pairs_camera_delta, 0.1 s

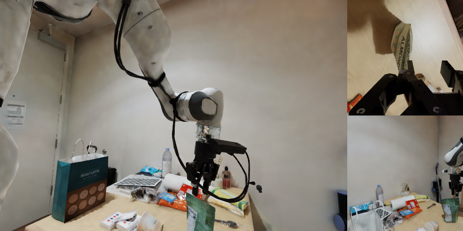R 89 253 468, -16 98 -12, -81 -20 -55, 44. Camera 450, 3 -100 8

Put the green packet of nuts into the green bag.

position x=+17 y=+3 z=+10 rotation rx=-0.7 ry=+0.7 rz=-2.9 grip=+1
